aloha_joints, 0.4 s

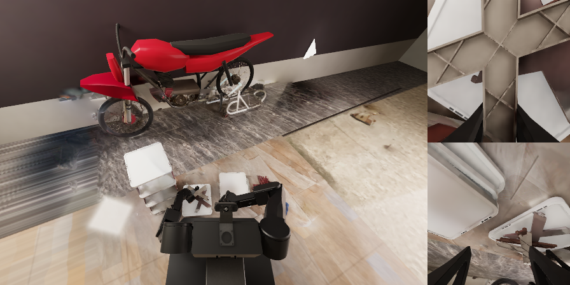R joints -55 24 114 -98 114 42 -34, 351 -45 154, 33 22 -92, -73 68 -10, 69. L joints 14 -19 -17 64 5 -39 -55, 394 228 61, 16 -11 -98, -76 -65 -5, 31. Camera -123 65 1420, 64 -2 -77, -1 -100 2
[0.240, -0.325, -0.295, 1.125, 0.083, -0.686, -0.968, 0.31, -0.953, 0.414, 1.991, -1.712, 1.982, 0.741, -0.595, 0.69]

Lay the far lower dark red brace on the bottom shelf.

[0.246, -0.312, -0.306, 1.083, 0.079, -0.687, -0.964, 0.00, -0.970, 0.423, 1.993, -1.741, 1.990, 0.740, -0.597, 0.70]
